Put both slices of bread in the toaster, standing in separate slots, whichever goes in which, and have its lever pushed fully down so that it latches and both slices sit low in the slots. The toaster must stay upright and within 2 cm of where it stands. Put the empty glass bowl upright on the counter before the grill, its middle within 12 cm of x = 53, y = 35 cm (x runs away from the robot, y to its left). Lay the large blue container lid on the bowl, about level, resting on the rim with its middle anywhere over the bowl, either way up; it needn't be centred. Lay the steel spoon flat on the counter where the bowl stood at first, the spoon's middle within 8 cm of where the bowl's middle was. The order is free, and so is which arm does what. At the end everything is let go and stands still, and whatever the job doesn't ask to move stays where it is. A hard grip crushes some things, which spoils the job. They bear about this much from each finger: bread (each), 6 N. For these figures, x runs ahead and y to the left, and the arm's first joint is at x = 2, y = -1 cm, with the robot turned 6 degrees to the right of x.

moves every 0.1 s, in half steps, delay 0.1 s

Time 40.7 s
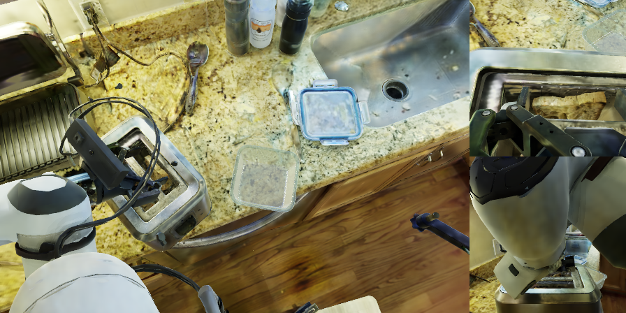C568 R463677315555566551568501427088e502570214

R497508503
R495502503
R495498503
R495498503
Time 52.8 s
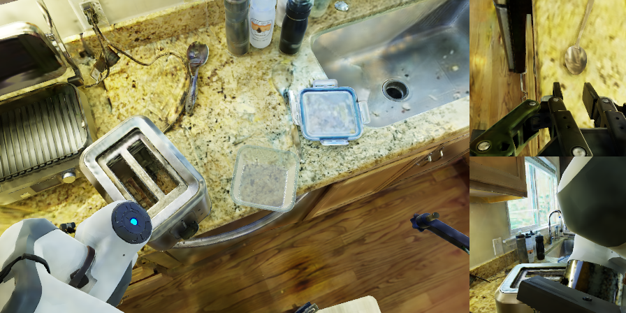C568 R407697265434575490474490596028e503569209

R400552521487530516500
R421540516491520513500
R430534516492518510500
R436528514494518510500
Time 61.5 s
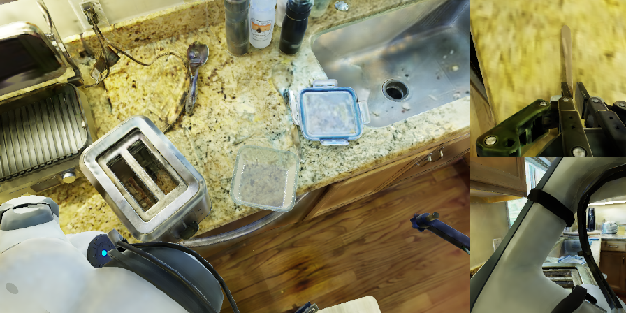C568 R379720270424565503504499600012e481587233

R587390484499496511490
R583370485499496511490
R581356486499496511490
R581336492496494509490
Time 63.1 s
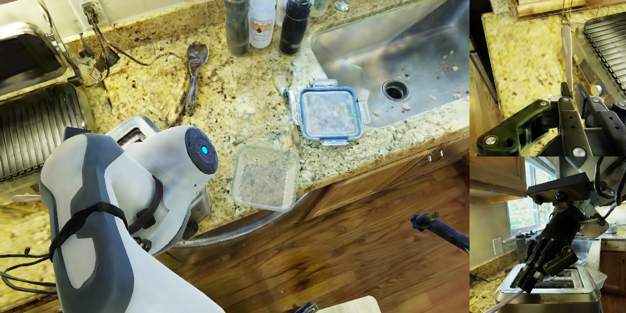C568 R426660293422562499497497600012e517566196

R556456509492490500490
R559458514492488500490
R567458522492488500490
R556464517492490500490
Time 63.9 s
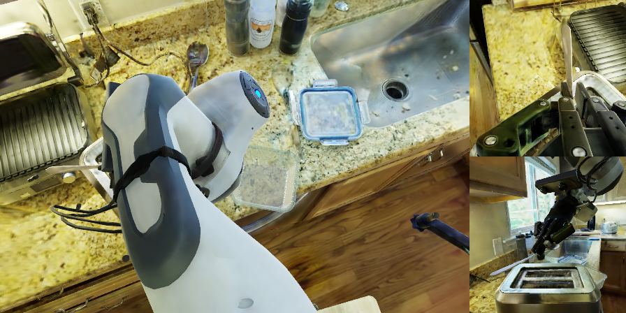C568 R445652307423563496492498600012e518566200

R558486525494486501490
R560490524494484501490
R567490530494484501490
R557488521494484501490
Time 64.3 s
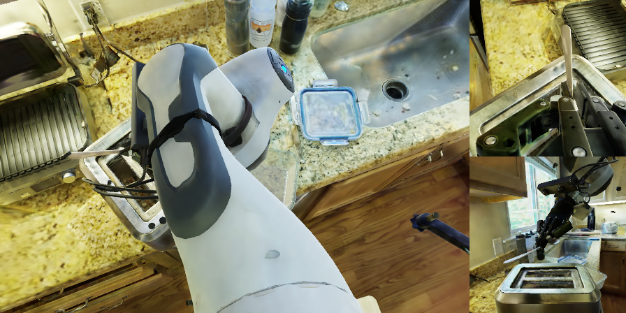C568 R453652314423564494491498600012e518567206

R560492524495484503490
R560496526495484503490
R568500532494484501490
R555498521494484501490
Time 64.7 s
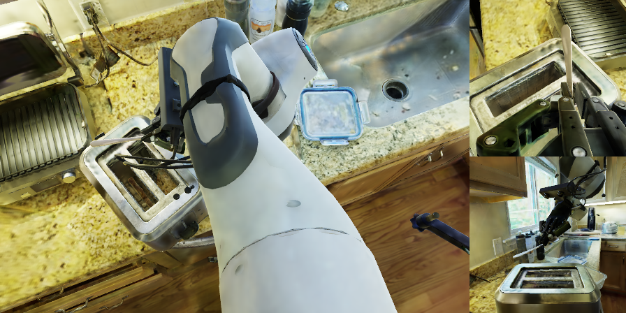C568 R462653321423564492488498599012e518568214

R557500523494484501490
R558504525495484503490
R566506531495484503490
R554500519495486503490
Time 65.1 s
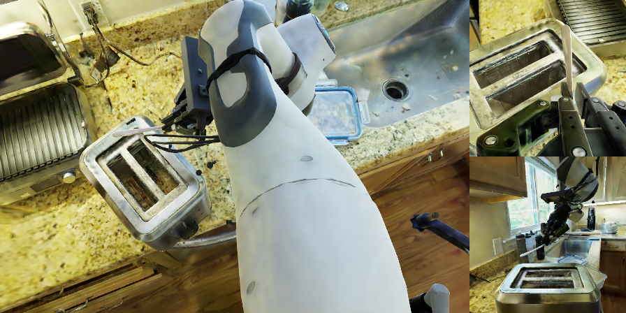C568 R472657330424564490485498599012e518571224

R557504523493484504490
R557508523493484504490
R565510529495482503490
R554504519495484503490
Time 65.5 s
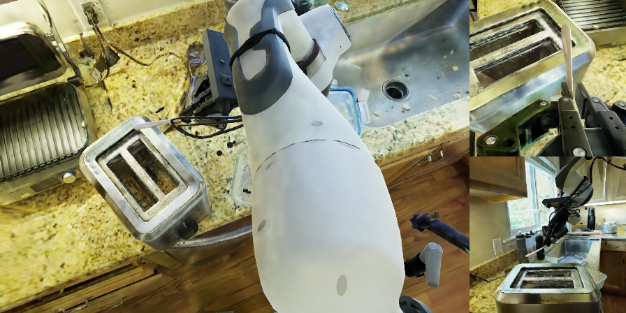C568 R480662337424564488483498598012e519575233

R555510521493484504490
R555514523493484504490
R561518528495484505490
R550510518495486505490
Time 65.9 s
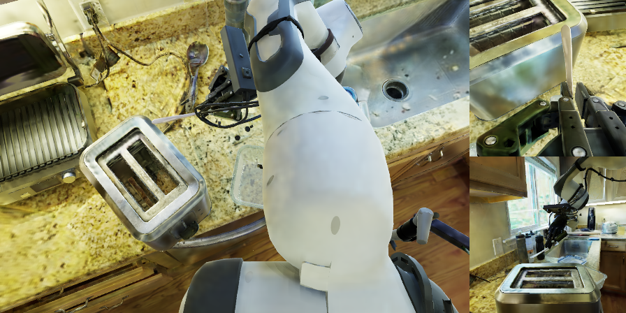C568 R488668343425565486480498598012e521581242

R550516518493486506490
R550520518493484506490
R555528523493484506490
R547516513495486505490
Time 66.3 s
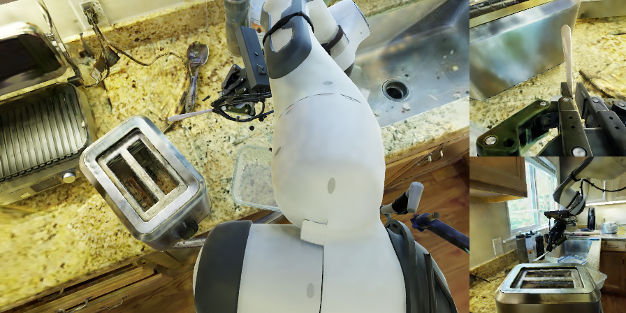C568 R494675349425564484478499597012e522587250

R544524512495486505490
R539532509495484505490
R539540509495484505490
R532524502493486506490
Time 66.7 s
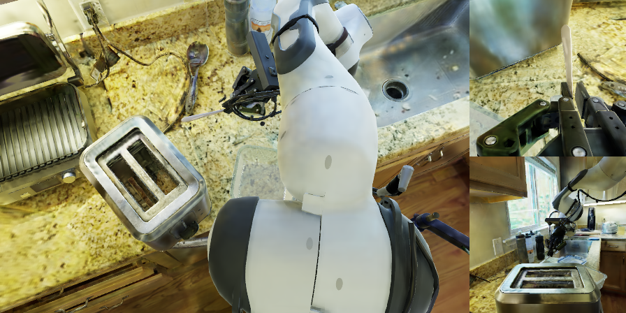C568 R500685354426565481475499597012e525596258

R527530499493486506490
R524536496493486506490
R521546495496486507490
R518530491496488507490
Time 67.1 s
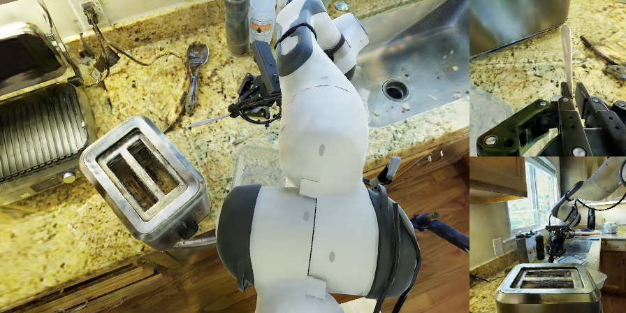C568 R503695356427565479472500596012e526603264

R516534490496488507490
R514538490496488507490
R512542491496488507490
R511528493498490507490
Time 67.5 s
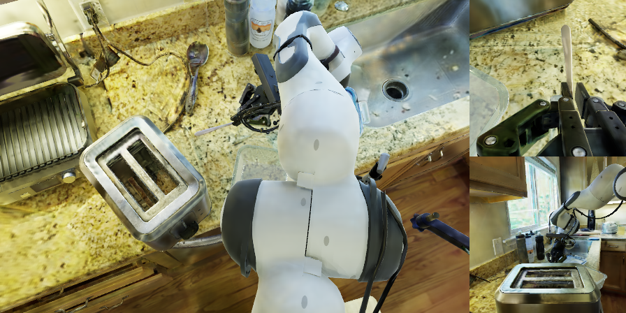C568 R504708356427564475469501595012e527611268

R509524494498490507490
R509514496498492507490
R509508496500492506490
R509502496500494506490
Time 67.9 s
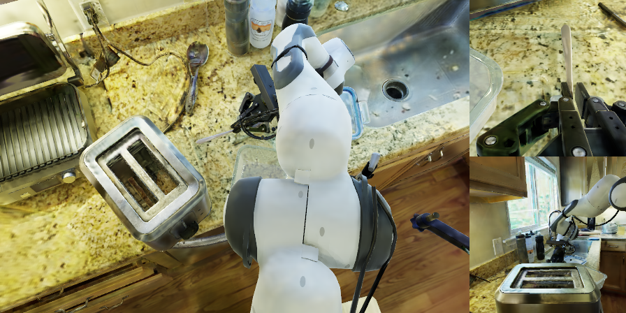C568 R504716355427563473466501594012e528617271

R509496496500494506490
R509490496499494504490
R509484496499496504490
R509484496499496504490
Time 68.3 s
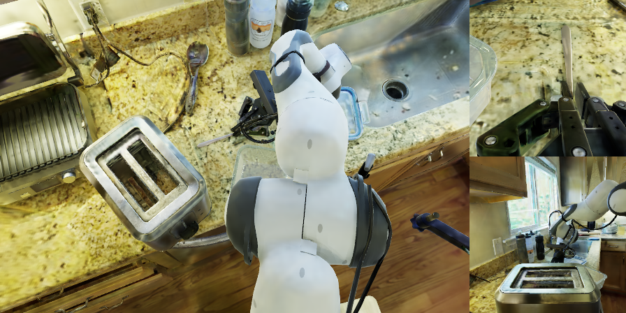C568 R504721356427563473465501594012e528620272

R509490494497496505490
R511492493497496505490
R510496491497496505490
R510496489497496505490
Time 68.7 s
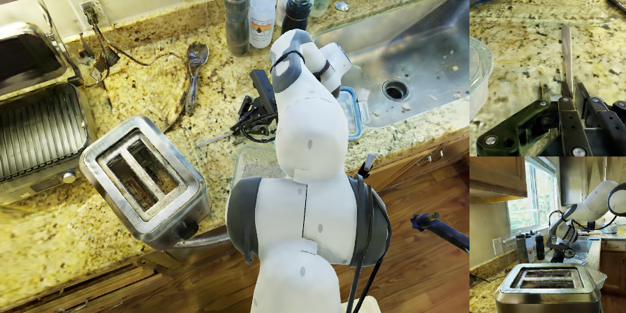C568 R504721356427563473465500594012e528621272

R512496489497496505490
R511496487497496505516
R511496487497496503516
R511496487497496503516
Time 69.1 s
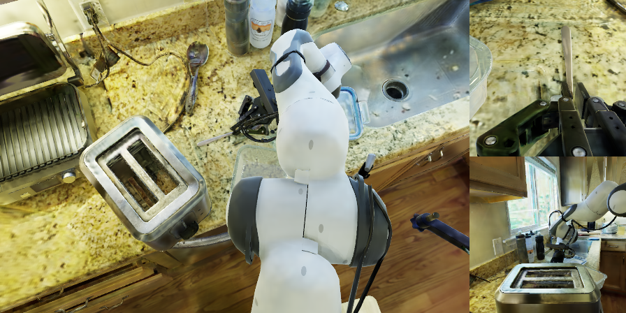C568 R504721357427563473465500594016e529621272

R509488487497496505507
R509488487497496503500
R509488487497496503500
R506488490
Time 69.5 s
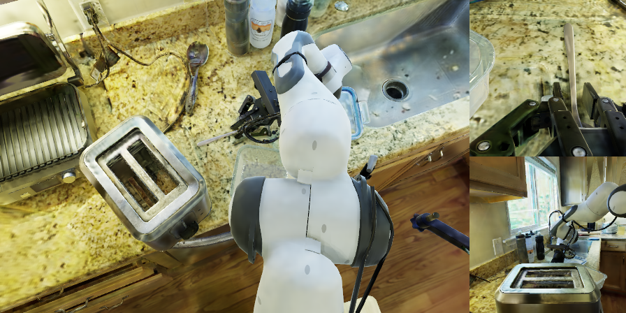C568 R505722355427562472464500593028e530622272

R501488496
R496488499
R492490502
R493490504
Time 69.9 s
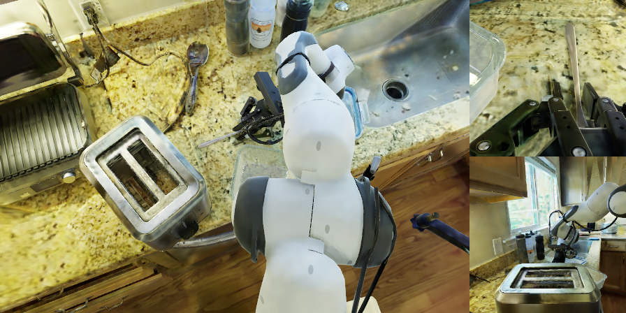C568 R506721355427562471463501593028e531622272

R497492503
R499494502
hold
hold
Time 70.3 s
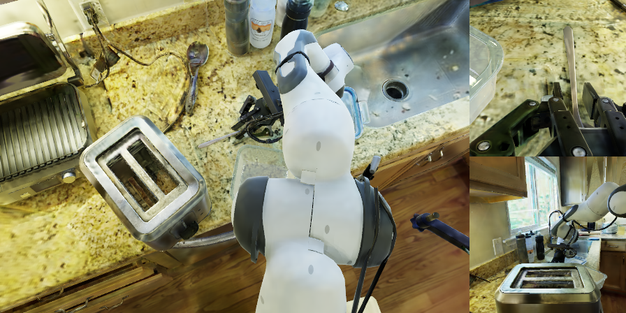C568 R505720355427561471463500593028e531622272

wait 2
R504488501
R507480502
R516460506496504493513
R527444510495506487513
R533434508492508475509
R536430505489508466500
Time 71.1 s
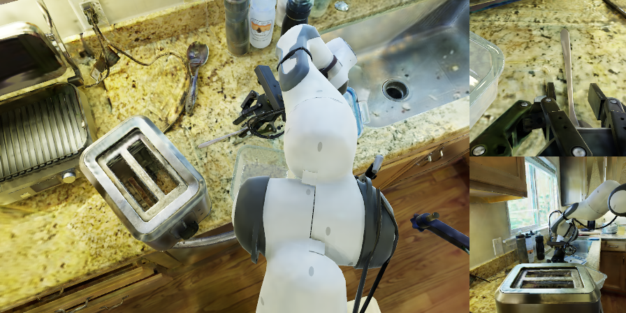C568 R507716356428563471464502593040e530621272

R536436495485510456500
R531442486484512452500
R531452476485514448500
R532460465487518448500
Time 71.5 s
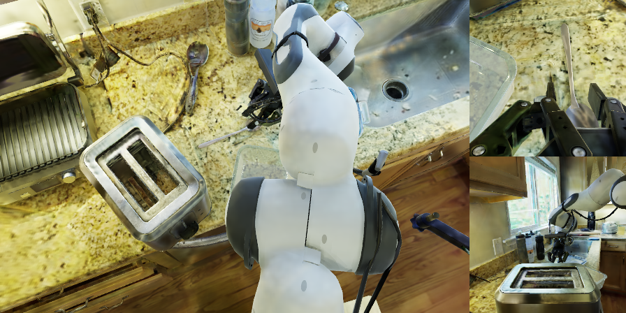C568 R514706357442575469472517594040e527613269

R534468456489520447500
R537472449491520449500
R538476445493522448500
R537478443494522450500
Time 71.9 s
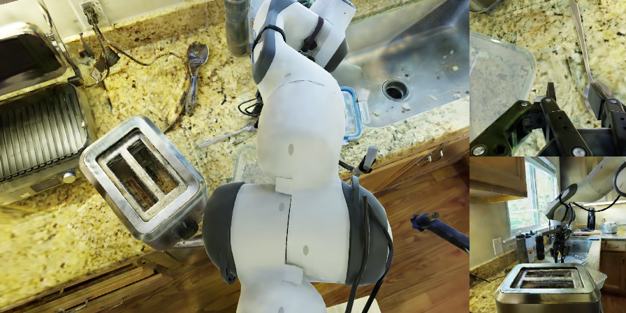C568 R519701354459585468484528595040e521605265

R525484452497516464500
R521488453498514469500
R520492458501514471500
R523494459501514471500
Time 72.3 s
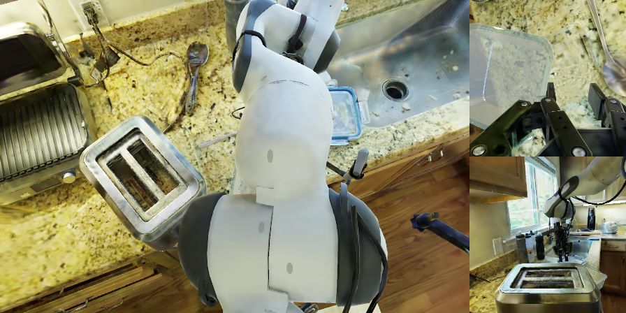C568 R523698349474591467498533594040e516598260

R516494465502510477500
R511496468503510481500
R511498470503508481500
R511500470503508481500
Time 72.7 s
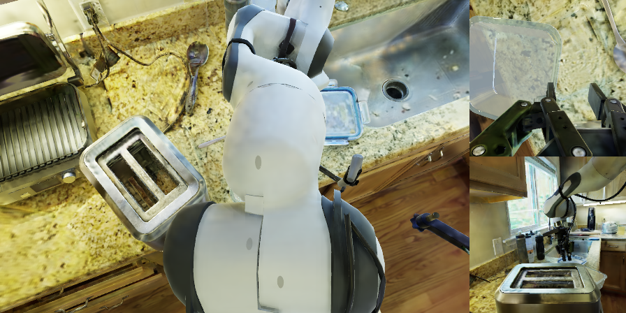C568 R526697345484593467507534594040e513594257

R511500470503508481500
R508502473504508483500
R506502474504506484500
R503502479503504489500
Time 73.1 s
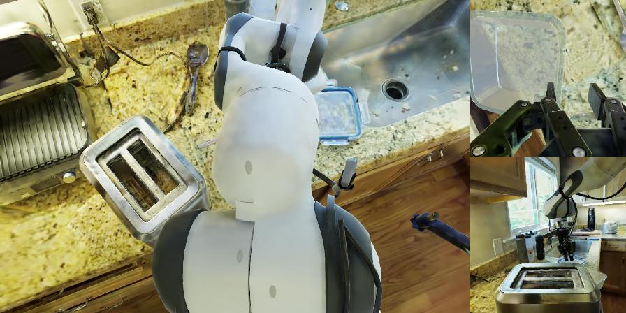C568 R528697343492594467514534593040e511592255

R502502483505502495500
R500502485
R501502487
R501500487
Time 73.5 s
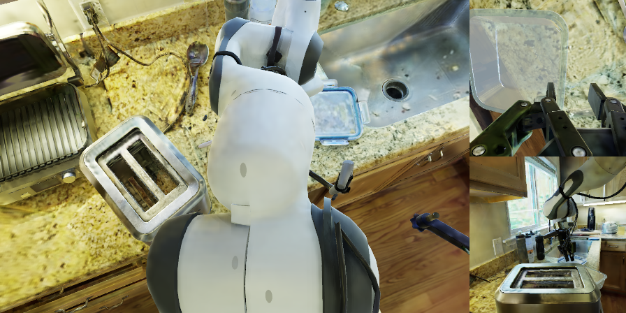C568 R528698342494594467516533593040e510591253

R499500490
R498498490
R498498490
R499500494
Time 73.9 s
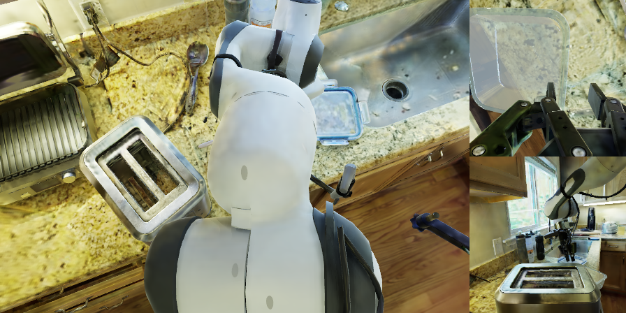C568 R528697341494595469516531594040e510590252

hold
hold
hold
R501502504
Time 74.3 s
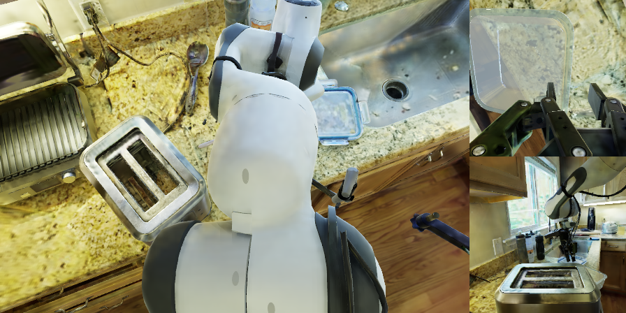C568 R528697340494595470516531594040e510589251

R501502504
R501502504
R501502504
R501502504
R501502504
R501502504
R500510502
R500520498
R500540492
R498556484
R496550484498502500500
R492550484
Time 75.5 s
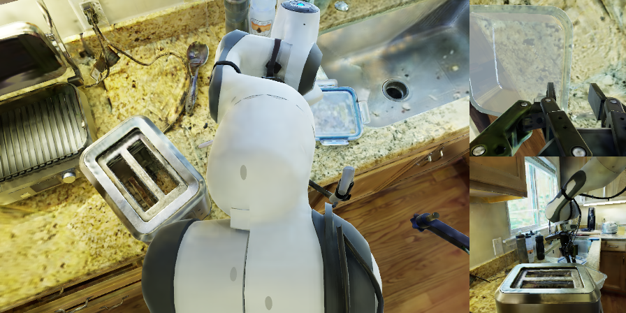C568 R529702339495595469517531594040e509590252

R490544486
R489540488
R487534489
R487530491
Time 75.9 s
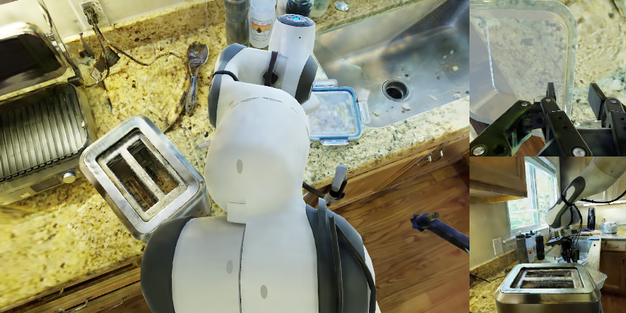C568 R529708338497595468517532593040e509591253

R485526491
R485524491
R486524493501502506500
R486522493501502506500
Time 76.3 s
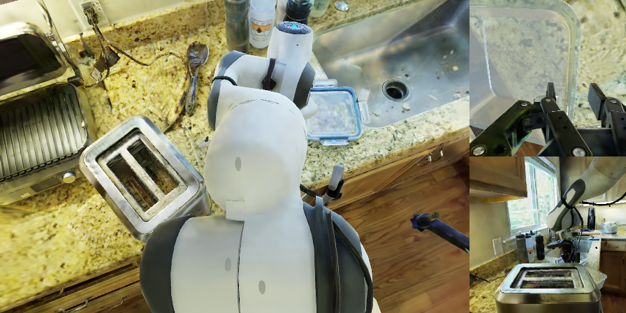C568 R529711336497595468517532593040e508591254

R486522493501502506500
R484518496501502506500
R485512498501502506500
R485508500502502508500
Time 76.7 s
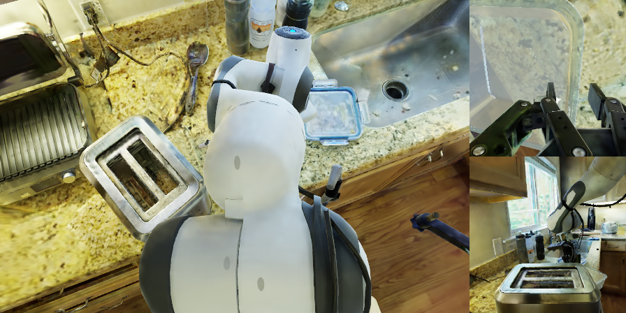C568 R529713336498595468517532593040e508592254

R485506500502502508500
R485506500502502508460
R485506500502502508460
R489506499501502506463
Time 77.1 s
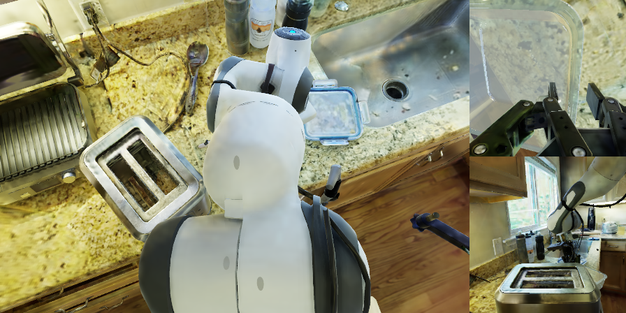C568 R529714336497595469518531593031e508592254

R493504498501500504474
R496502499500500502483
R498500499500500502491
R498500499500500502491
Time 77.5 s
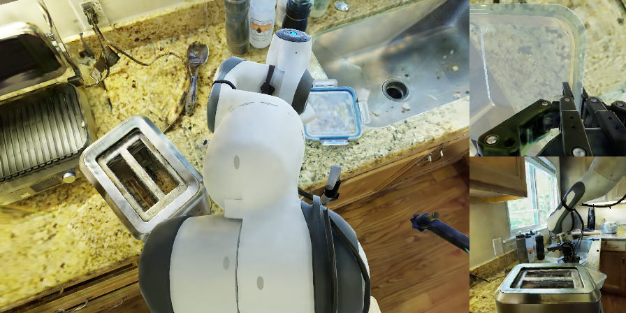C568 R528714336495595469518531593009e508592254

R498500499500500502491
hold
hold
hold
hold
